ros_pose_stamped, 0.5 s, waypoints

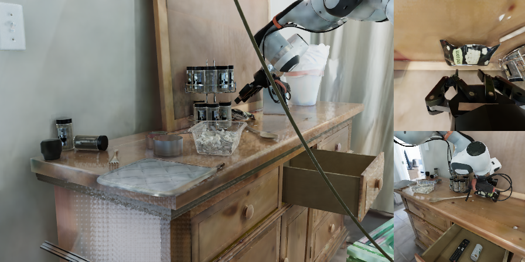R 822 -265 378, 68 22 -70, -30 95 0, 60. Camera -231 906 547, 74 -65 -19, -66 -75 0
pose: {position: {x: 0.8220, y: -0.2647, z: 0.3778}, orientation: {x: -0.140, y: 0.912, z: 0.060, w: 0.381}}
gripper: {position: 0.0600}

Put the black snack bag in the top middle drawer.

pose: {position: {x: 0.8240, y: -0.2619, z: 0.3745}, orientation: {x: -0.140, y: 0.912, z: 0.057, w: 0.380}}
gripper: {position: 0.0596}
